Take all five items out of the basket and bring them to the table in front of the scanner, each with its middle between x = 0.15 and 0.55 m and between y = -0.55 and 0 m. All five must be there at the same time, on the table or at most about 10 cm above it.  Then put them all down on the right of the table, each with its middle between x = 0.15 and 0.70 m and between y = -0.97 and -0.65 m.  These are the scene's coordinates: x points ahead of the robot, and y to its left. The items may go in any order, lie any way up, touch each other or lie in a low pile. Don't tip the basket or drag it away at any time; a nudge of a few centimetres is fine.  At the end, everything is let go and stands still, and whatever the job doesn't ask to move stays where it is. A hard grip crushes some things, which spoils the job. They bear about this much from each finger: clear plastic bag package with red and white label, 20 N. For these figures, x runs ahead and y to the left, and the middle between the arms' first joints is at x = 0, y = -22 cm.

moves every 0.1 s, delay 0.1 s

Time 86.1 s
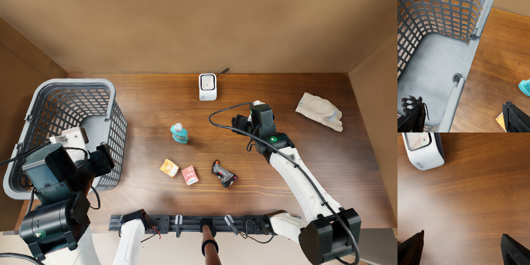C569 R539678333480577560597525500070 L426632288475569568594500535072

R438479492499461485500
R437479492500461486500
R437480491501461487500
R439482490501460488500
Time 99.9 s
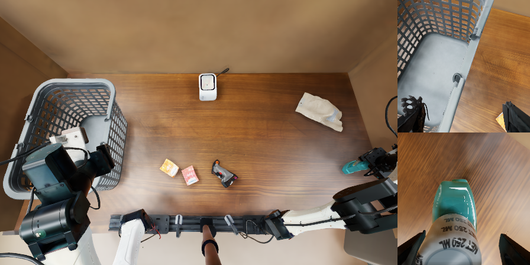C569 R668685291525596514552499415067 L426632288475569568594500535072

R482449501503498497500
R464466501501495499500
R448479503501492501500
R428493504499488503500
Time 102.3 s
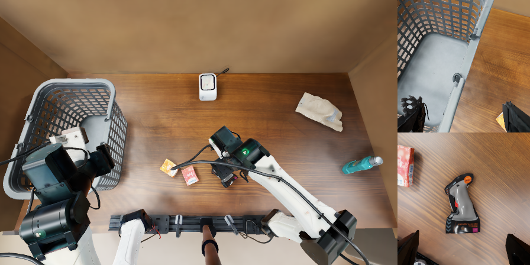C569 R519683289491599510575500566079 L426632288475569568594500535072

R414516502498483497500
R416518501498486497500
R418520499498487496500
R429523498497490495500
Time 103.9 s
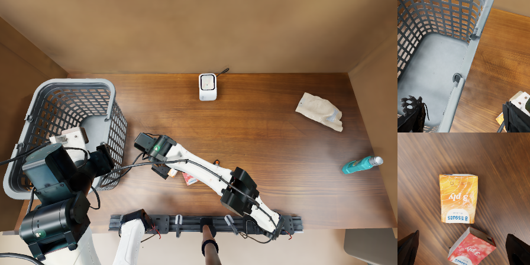C569 R470698291494600503553500584079 L426632288475569568594500535072

R497505499
R498499500
R498498501
hold
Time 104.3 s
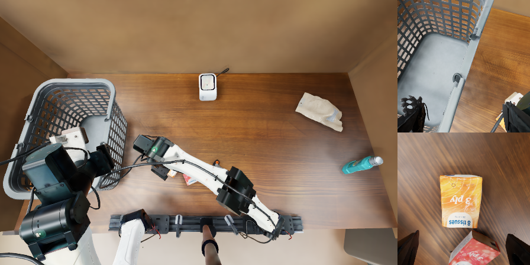C569 R469700290495600503553500585079 L426632288475569568594500535072

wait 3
R498510500
R495520500500501500500
R496535499
R500549496498503496500
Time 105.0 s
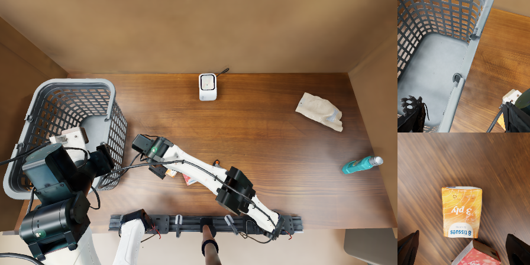C569 R465702292490599506554500584079 L426632288475569568594500535072

R506551495497502494500
R510546494497502494500
R510534495498501495500
R510527496498500495500
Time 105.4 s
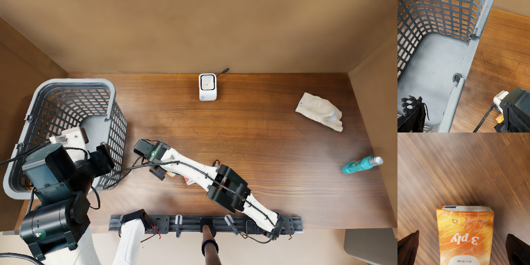C569 R464714292491599506555500583079 L426632288475569568594500535072

R510520496498500495500
R511516495498500496500
R511512495498500496500
R511510495498500496500
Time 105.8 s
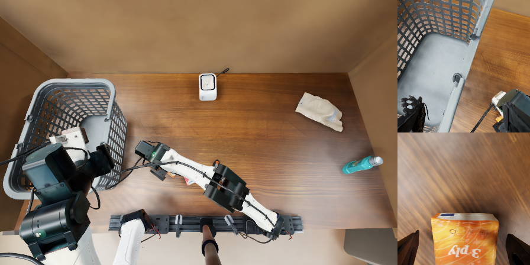C569 R464717292492599506556500583079 L426632288475569568594500535072

R509508496498500496500
R509508496498500496500
R509507496498500497500
R508507496498500497500
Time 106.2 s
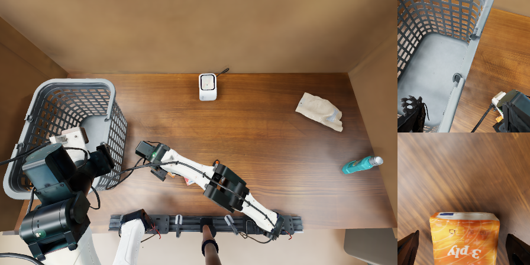C569 R465718292493600505556499583079 L426632288475569568594500535072

R505504498
hold
hold
R500500500500500500466
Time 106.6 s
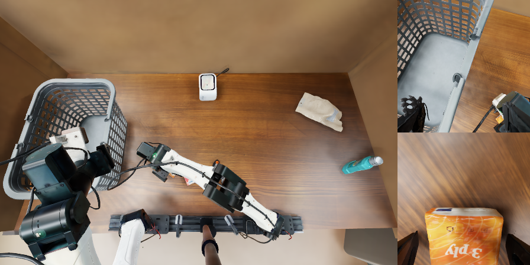C569 R466720291495600505556499583079 L426632288475569568594500535072

R500500500500500500466
R500500500500500500484
R500500500500500500492
R500500500500500500493
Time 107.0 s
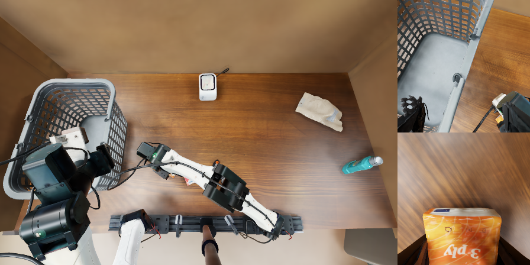C569 R466720291495600505556499583054 L426632288475569568594500535072

R500500500500500500493
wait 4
R500490500500500500506
R500479500
R505465503
R506452508502502505500
R524447514503505506500
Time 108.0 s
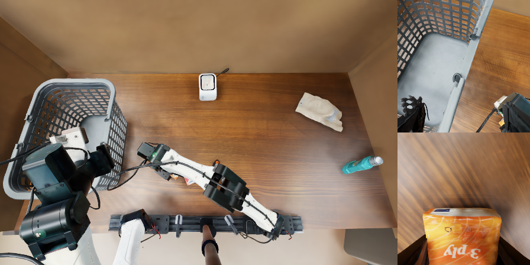C569 R470718289501600501555498583054 L426632288475569568594500535072

R539442520505508508500
R562451524504513507500
R575464524504515505500
R579475523503517504500
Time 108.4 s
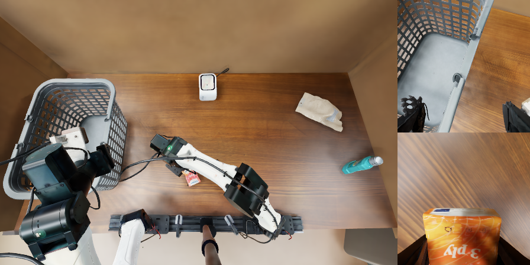C569 R486706293500600502564499577054 L426632288475569568594500535072

R579480521504517504500
R578482520504519504500
R579484518505520504500
R579486518505522504500
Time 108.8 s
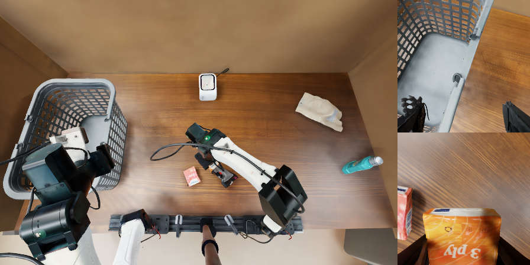C569 R519703299501600502582499557054 L426632288475569568594500535072

R579488518505524503500
R579489518505526503500
R579490518505527503500
R580491517505528502500
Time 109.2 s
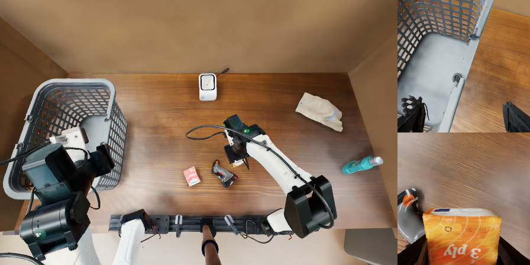C569 R547702303501600502596498527054 L426632288475569568594500535072

R580492516506529502500
R580493516506529501500
R580493516506529501500
R581493517505527501500
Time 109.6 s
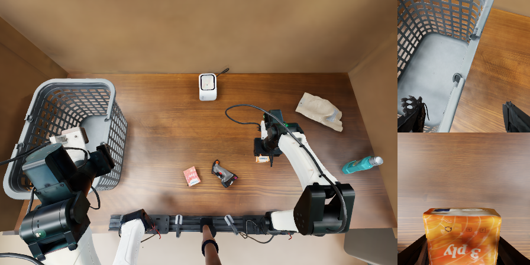C569 R572702307502600502600498494054 L426632288475569568594500535072

R582494520505526500500
R583494523506524500500
R583493523506522499500
R584493523506520499500
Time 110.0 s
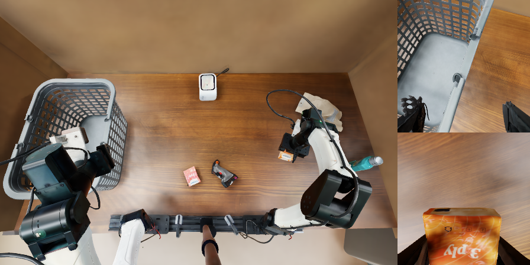C569 R604703311503600501590498457054 L426632288475569568594500535072

R585494522505518499500
R583497520504516499500
R580499519504514499500
R570505517504510498500
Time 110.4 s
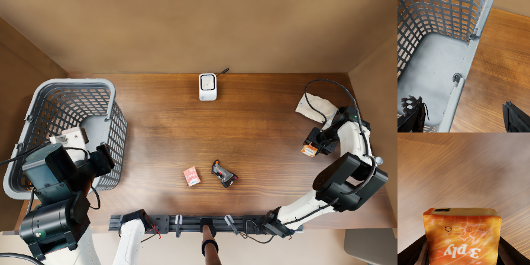C569 R628705316503600502580498440054 L426632288475569568594500535072

R562510515505508498500
R542516511504504499500
R529520508504502499500
R516518507504500499500
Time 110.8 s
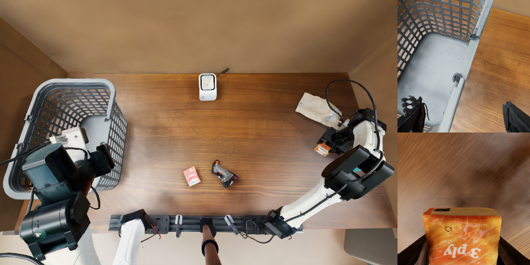C569 R646714317503600500573498431054 L426632288475569568594500535072

R511514508504499498500
R507511505504499499500
R504512502
R502509500
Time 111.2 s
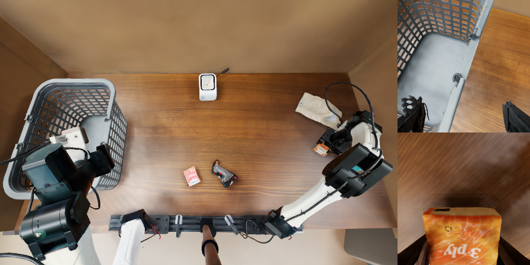C569 R648718320505600503572498431054 L426632288475569568594500535072

R502505499
R503501500
R504500501
R504499501
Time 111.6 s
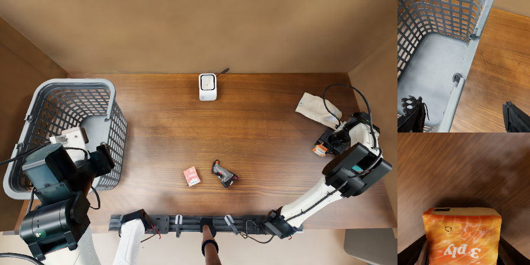C569 R648720319505600503572499431054 L426632288475569568594500535072

R504499501
R503499500
hold
hold
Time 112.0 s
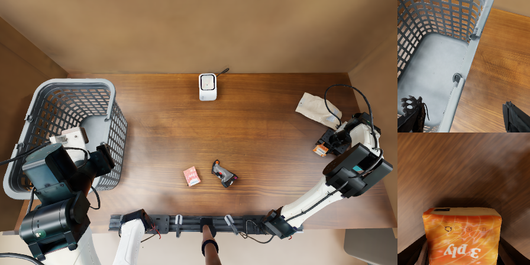C569 R649720319504600504573500432054 L426632288475569568594500535072

hold
hold
R500499501500500499525
R500499501500500499525
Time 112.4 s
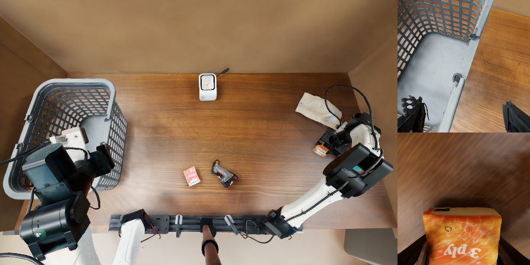C569 R649720319504600505573500432064 L426632288475569568594500535072

R500498500500500500513
R500498500
R500498501
R500498501
R500488500
R500478500
R499462500
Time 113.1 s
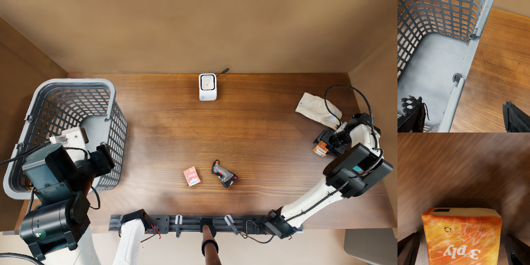C569 R647720318502600502573500432078 L426632288475569568594500535072

R501446504503500497500
R490442504505500495500
R478443503506499494500
R455455494504499495500
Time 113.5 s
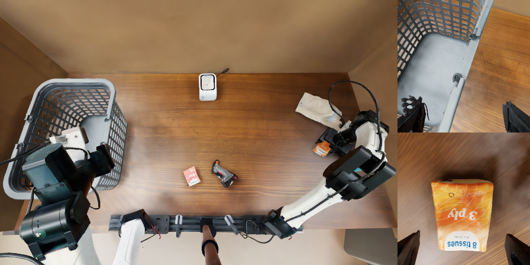C569 R645707317503600504573500432078 L426632288475569568594500535072

R433470487501497498500
R422481483500496499500
R423483484502495498500
R424484483502494498500
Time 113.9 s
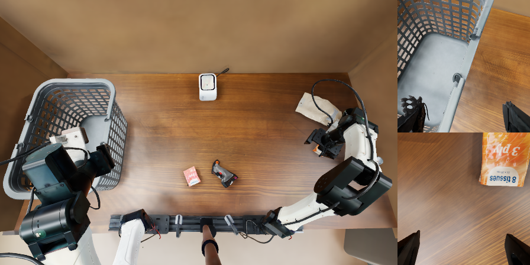C569 R620700311502600503579500438078 L426632288475569568594500535072

R425485483502492498500
R425488483502489498500
R425490482502487498500
R425491481501484498500
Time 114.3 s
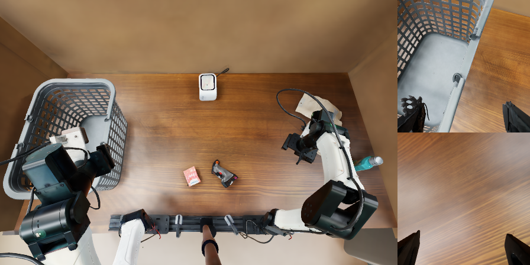C569 R592696305501600505588501453078 L426632288475569568594500535072

R426491480501482498500
R426492478500479498500
R426493477500478498500
R427493478501477498500
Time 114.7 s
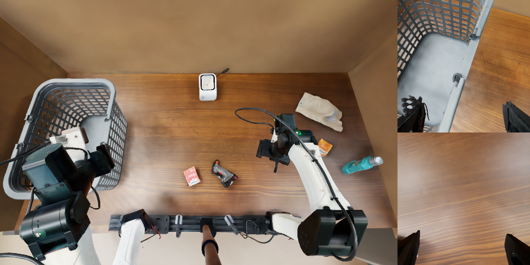C569 R565694299500600507598501481078 L426632288475569568594500535072

R428494477501477498500
R428494477501478498500
R428493478501478498500
R426492482502481498500
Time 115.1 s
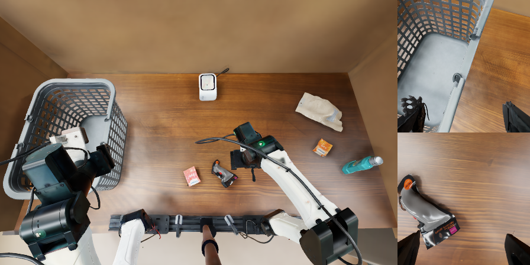C569 R542693291498600506600501510078 L426632288475569568594500535072

R424492486503483498500
R425493487503486499500
R427494487503489499500
R435498489503493499500
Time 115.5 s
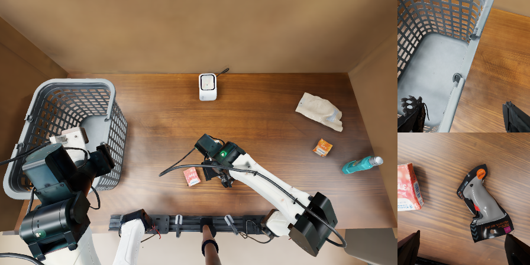C569 R516692285497600505594501535078 L426632288475569568594500535072

R441502490503496499500
R455508494503499499500
R465513496503500500500
R479513500
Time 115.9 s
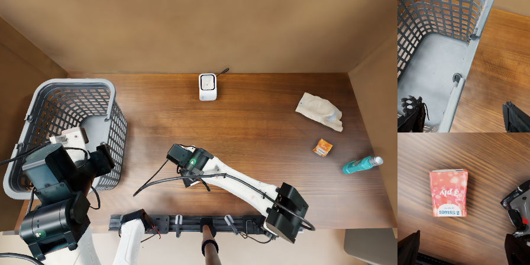C569 R498695280498600504590500543078 L426632288475569568594500535072

R485511503503502500500
R491505504503502500500
R493502503503501500500
R494500502503501500500
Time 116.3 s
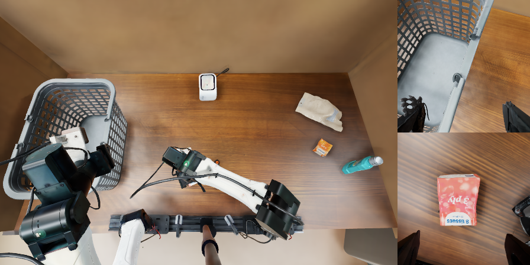C569 R495699280498600505591500542078 L426632288475569568594500535072

R495500502
R495500502
R495499502
R495499502
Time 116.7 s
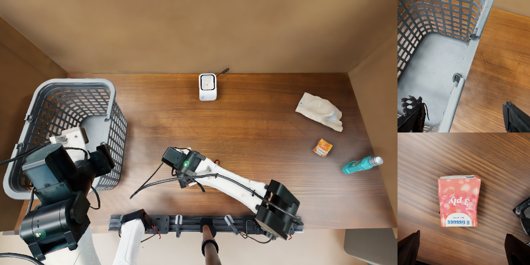C569 R495699280499600505591499542078 L426632288475569568594500535072

R496498502
R496498502
R498498502
R498498501
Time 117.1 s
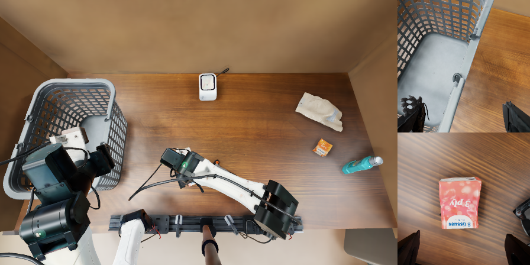C569 R494699281499600507591498541078 L426632288475569568594500535072

hold
hold
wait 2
R500511500
R499521500
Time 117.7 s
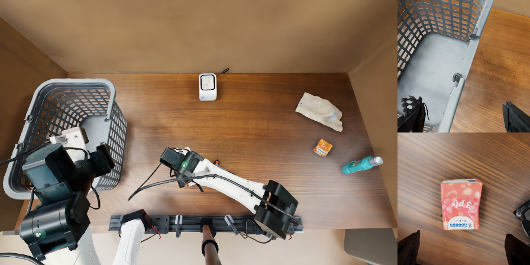C569 R493699281497600508591499541078 L426632288475569568594500535072

R501537498499499499500
R507550495497499496500
R511550493496499494500
R512543493496499495500
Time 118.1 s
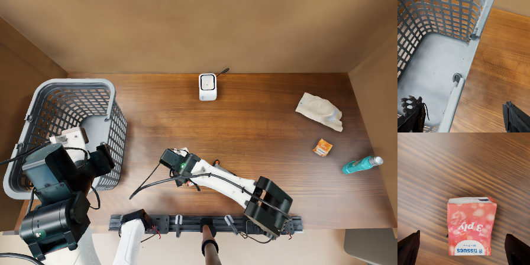C569 R490711283495599509591500541078 L426632288475569568594500535072

R511532494497499496500
R511525494498499497500
R511518494497499497500
R511512494497499497500
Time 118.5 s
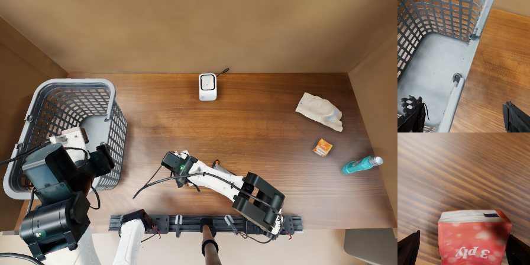C569 R490717283496600509591500541078 L426632288475569568594500535072

R511509494498499497500
R510508494498499497500
R510508494498499497500
R510508495498499497500
R508506496498499498500
